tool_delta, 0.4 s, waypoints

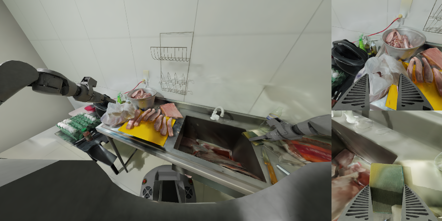R 702 588 468, -10 88 46, 98 0 20, 82. L -415 336 593, 5 67 74, 100 0 -6, 79. Base. Camera 608, 0 57 82, 100 -1 0

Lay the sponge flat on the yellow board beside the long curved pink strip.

R502499500500500500459 L500500500500500500501
